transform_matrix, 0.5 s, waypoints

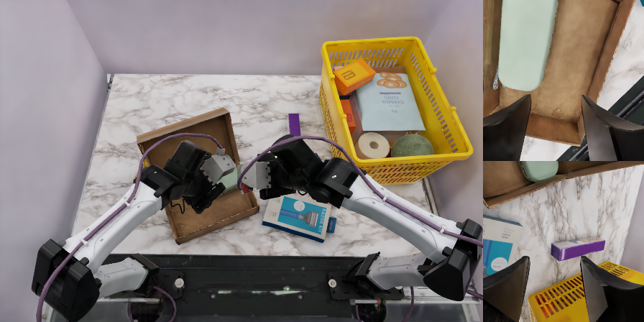R 253 -45 220, 45 49 -75, 83 8 55, 55. L 220 146 129, 33 -40 -86, -80 -60 -2, 56. Camera -131 38 983, 48 0 -88, 0 -100 0
right matrix: -0.324 0.832 0.450 0.253 0.871 0.077 0.486 -0.045 0.370 0.549 -0.749 0.220; gripper: 0.055
left matrix: 0.509 -0.797 0.325 0.220 -0.692 -0.604 -0.396 0.146 0.512 -0.023 -0.859 0.129; gripper: 0.056

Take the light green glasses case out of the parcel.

right matrix: -0.044 0.944 0.328 0.208 0.926 -0.085 0.369 -0.123 0.376 0.319 -0.870 0.168; gripper: 0.066
left matrix: 0.330 -0.925 0.187 0.279 -0.794 -0.379 -0.476 0.125 0.511 0.008 -0.860 0.119; gripper: 0.081
